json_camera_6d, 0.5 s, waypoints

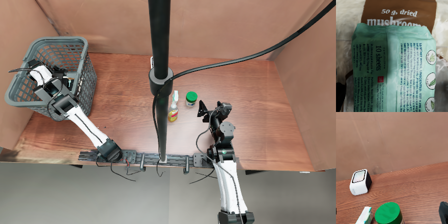R 208 -44 780, -13 -88 45, 94 3 33, 99. L -617 -147 969, -6 13 99, 100 1 6, 99. Camera 880, 2 -45 -89
{"right": {"position": [0.208, -0.044, 0.780], "rotation": [0.306, -0.468, -0.829, 0.943, 0.032, 0.331], "gripper": 0.099}, "left": {"position": [-0.617, -0.147, 0.969], "rotation": [0.004, -0.991, 0.132, 0.998, 0.012, 0.061], "gripper": 0.099}}

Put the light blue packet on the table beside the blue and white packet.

{"right": {"position": [0.208, -0.044, 0.779], "rotation": [0.306, -0.467, -0.830, 0.943, 0.031, 0.331], "gripper": 0.099}, "left": {"position": [-0.617, -0.146, 0.969], "rotation": [-0.001, -0.991, 0.137, 0.998, 0.007, 0.058], "gripper": 0.088}}
